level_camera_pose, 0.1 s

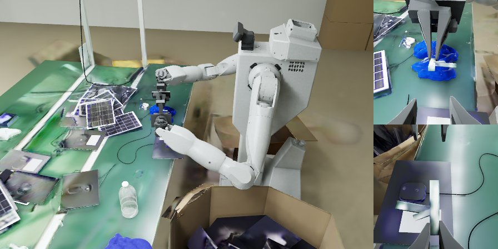R -142 958 1560, 3 51 -86, -100 0 -4, 8. L -132 932 1444, -6 28 96, 100 -1 7, 31. Camera 1114, 0 56 83, 100 0 0
R465740640503551414400500496008 L467733611494528596600499507031

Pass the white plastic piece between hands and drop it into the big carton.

R465738640504550414400500495003 L465732619495527596600500505032
